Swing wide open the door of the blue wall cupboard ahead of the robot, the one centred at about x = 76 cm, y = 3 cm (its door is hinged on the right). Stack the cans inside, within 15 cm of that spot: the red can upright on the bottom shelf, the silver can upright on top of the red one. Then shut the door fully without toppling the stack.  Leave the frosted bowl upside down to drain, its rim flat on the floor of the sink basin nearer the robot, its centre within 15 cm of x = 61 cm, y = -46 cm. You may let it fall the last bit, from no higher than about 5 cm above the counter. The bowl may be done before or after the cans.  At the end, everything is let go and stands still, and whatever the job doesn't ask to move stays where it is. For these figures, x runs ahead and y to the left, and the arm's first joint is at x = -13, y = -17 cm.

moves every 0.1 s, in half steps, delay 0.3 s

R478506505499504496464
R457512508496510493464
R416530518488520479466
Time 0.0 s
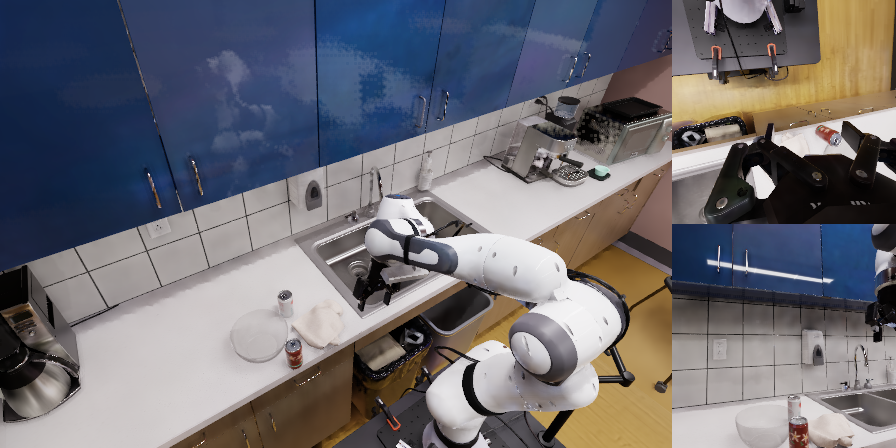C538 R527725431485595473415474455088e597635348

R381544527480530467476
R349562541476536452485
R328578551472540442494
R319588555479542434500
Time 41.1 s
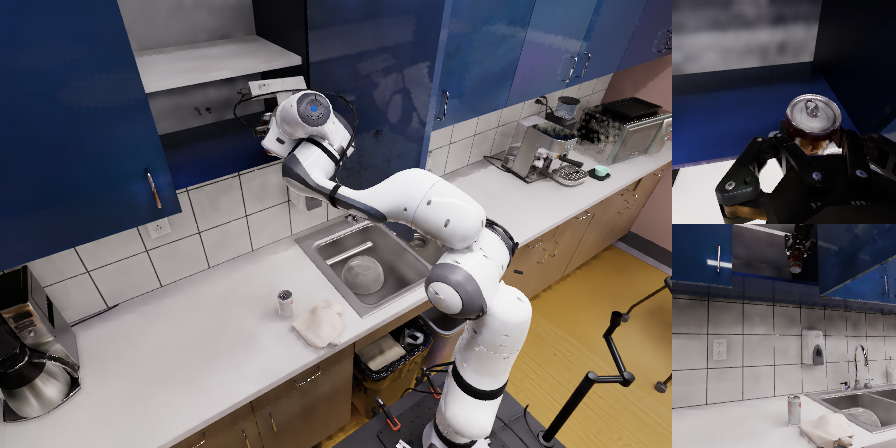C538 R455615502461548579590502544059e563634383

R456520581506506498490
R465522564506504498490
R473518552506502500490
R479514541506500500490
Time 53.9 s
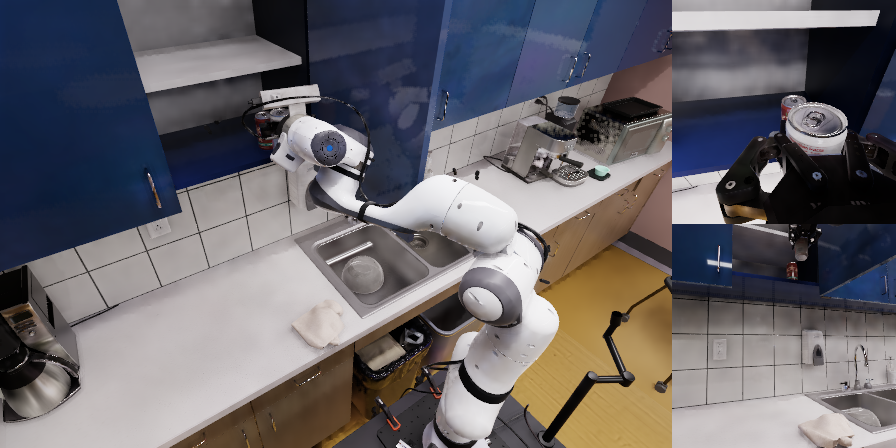C538 R460601496457523587590500544057e575632378

R473468536
R485476523
R496480514
R504484507
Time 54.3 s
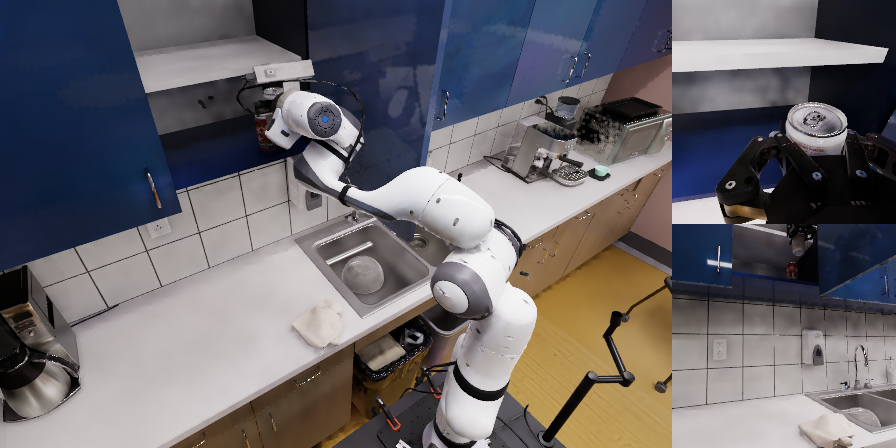C538 R455596502457523587589499545057e567633381

R507486505
R507490505
R501496502
hold
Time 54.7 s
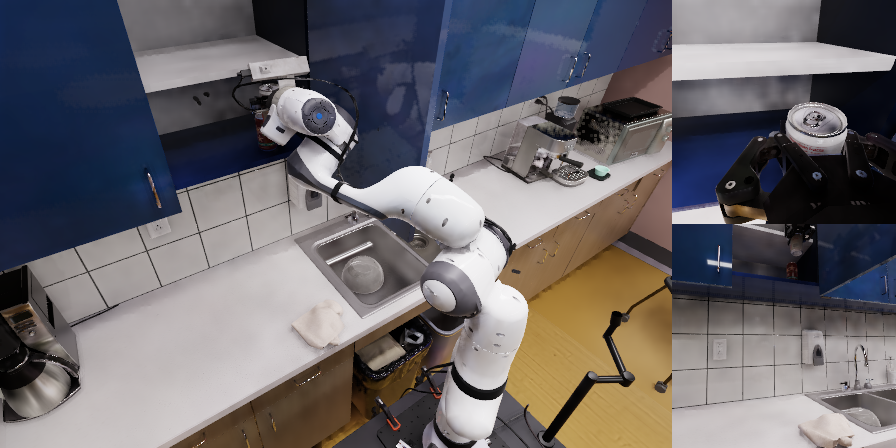C538 R454594504457521588590499544057e564634383

R497504500
R499506498
R502504499
R503502500
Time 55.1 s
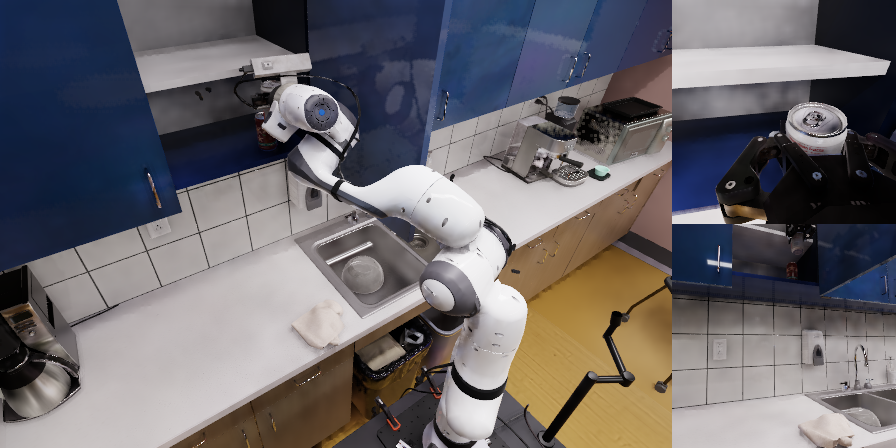C538 R455593504456521587589500545057e564634383

R504502499
R504502499
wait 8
R495496510
R487494522
R478490536503500503490
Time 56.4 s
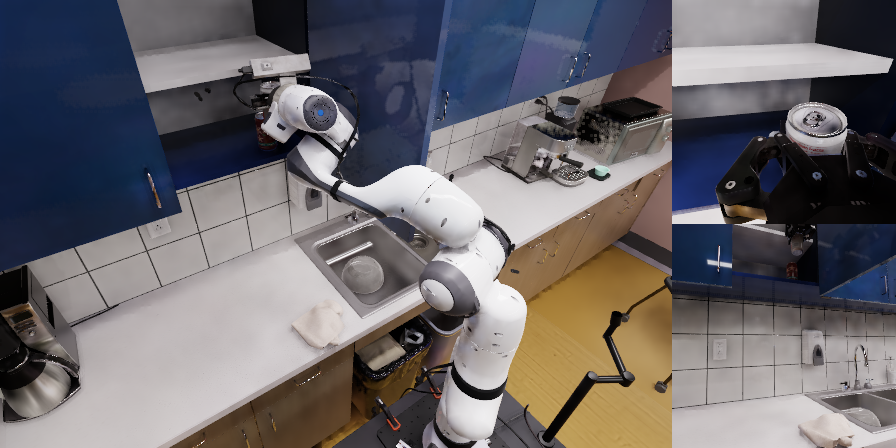C538 R455593504457522587590500544057e563634383

R470488549
R465488561507500502490
R459488569510500502490
R459486569511500501490
R462482566513500502490
